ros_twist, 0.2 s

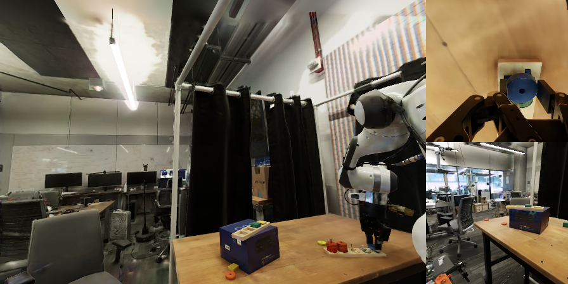R 396 -409 39, 8 15 -99, -86 52 0, 36. Camera -57 508 389, 90 -40 15, -40 -92 -5

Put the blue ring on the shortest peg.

twist: {linear: {x: -0.001, y: -0.002, z: -0.004}, angular: {x: 0.00, y: 0.00, z: 0.00}}
gripper: {position: 0.000}
